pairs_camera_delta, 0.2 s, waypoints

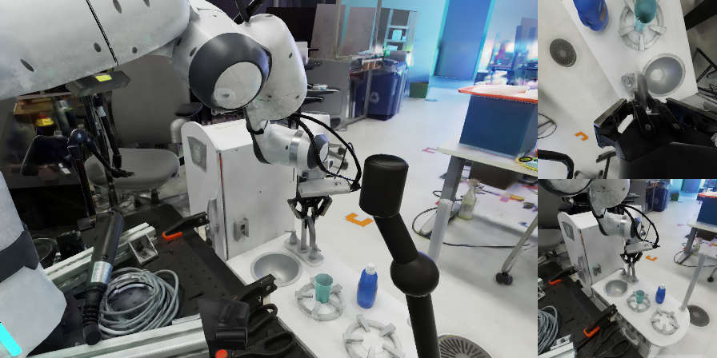R 123 137 972, 0 91 42, -98 9 -18, 20. Camera 677, 0 -91 -42

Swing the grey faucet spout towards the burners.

position x=+8 y=+2 z=+1 rotation rx=+0.0 ry=-7.6 rz=-3.5 grip=-20
